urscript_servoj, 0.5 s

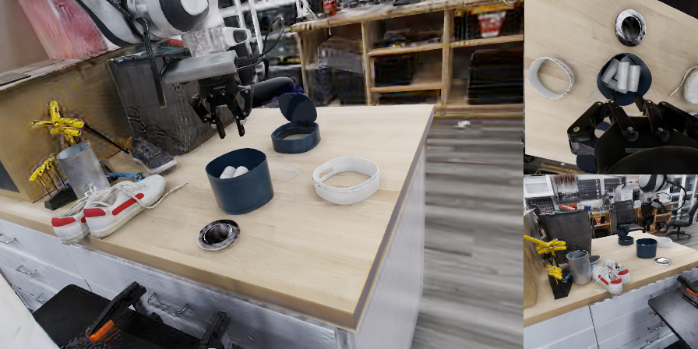R joints 1 10 3 -128 -2 139 -13, 543 46 165, 1 -1 -100, -31 95 -1, 41. Camera -24 -415 431, 72 52 -47, 48 -85 -21
servoj([0.0255, 0.1692, 0.0602, -2.2381, -0.0332, 2.4189, -0.2246])
rq_move(135)

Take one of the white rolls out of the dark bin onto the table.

servoj([0.0250, 0.1807, 0.0665, -2.2349, -0.0229, 2.4207, -0.2228])
